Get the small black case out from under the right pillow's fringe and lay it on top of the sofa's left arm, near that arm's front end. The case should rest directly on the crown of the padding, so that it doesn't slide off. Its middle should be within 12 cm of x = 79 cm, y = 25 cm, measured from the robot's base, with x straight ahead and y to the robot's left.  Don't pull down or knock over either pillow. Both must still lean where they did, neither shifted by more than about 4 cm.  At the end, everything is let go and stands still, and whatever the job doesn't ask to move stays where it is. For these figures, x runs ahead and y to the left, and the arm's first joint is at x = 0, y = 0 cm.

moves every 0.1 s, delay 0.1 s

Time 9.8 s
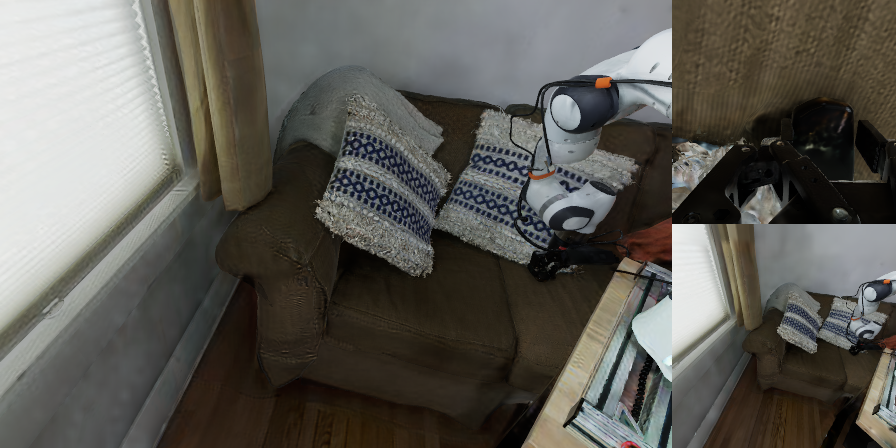C537 R683696454500600506400500494048e631538415

R457467468498497501490
R442454474499496501490
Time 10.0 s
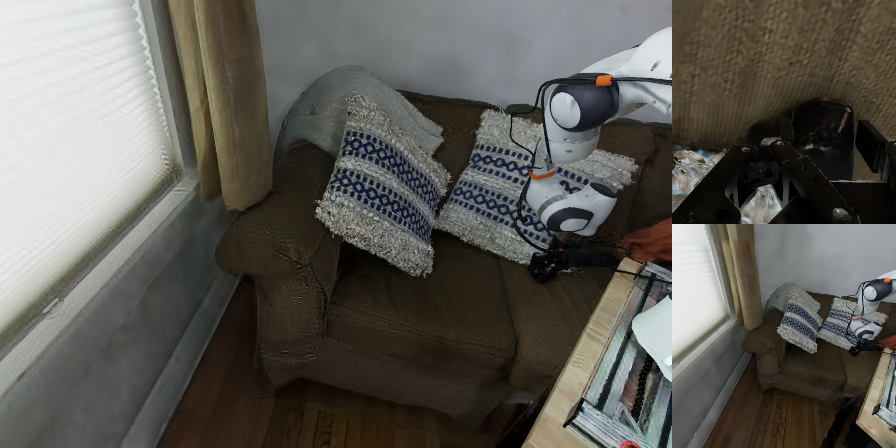C537 R681696450500600507400501494048e629537414

R431442482500495501490
R446449488501496501490
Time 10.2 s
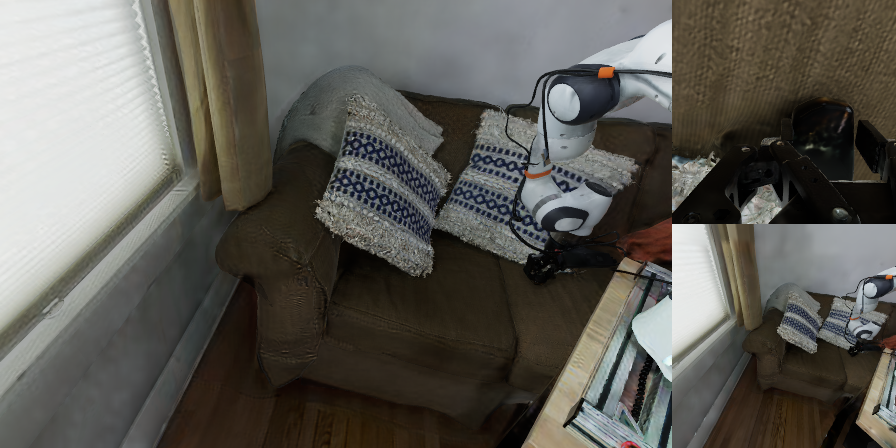C537 R674693448501600506400501492048e625533412

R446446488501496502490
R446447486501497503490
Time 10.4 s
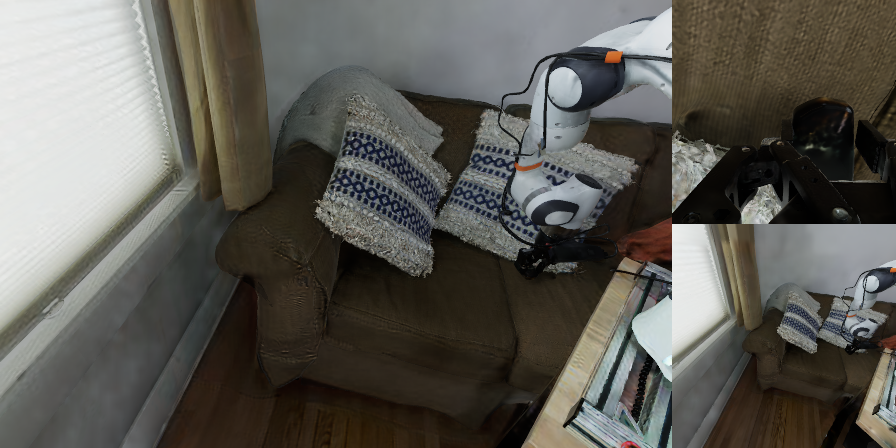C537 R665687447501600508401502489048e620526410

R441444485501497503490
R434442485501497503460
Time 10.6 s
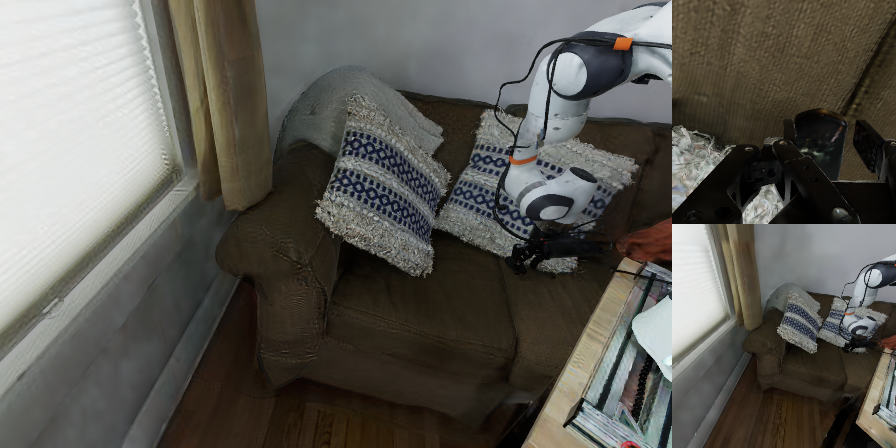C537 R658682447501600508401502487042e616521407

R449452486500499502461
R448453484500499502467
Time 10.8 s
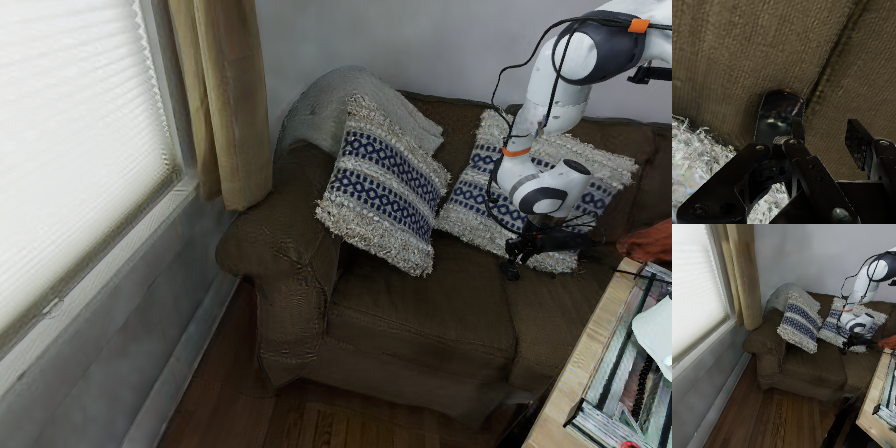C537 R649676447500600510401501484031e614515404

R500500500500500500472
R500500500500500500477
